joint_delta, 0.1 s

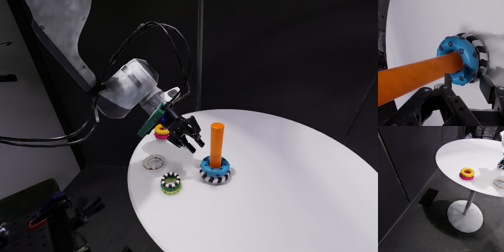R joints 3 21 -1 -125 -76 135 46, 587 -103 95, 26 -69 -68, -23 63 -74, 45. Camera 252 -417 428, 60 64 -48, 72 -69 -2

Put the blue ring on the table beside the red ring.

R494505498511514497482499
